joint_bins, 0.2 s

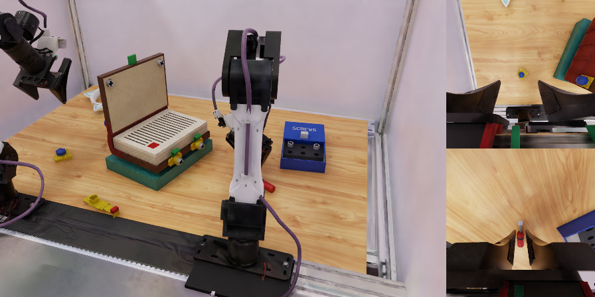R joints 10 95 57 -42 -12 -50, 288 -251 38, 14 22 -97, 87 -50 1, 23. L joints 7 62 60 -52 4 6, 257 327 186, 58 -1 -82, -1 -100 0, 89. Camera -556 -440 623, 81 26 -52, 30 -95 0

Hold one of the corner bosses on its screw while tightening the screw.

105 108 107 139 100 111 104 128 128 128 128 128 128 255
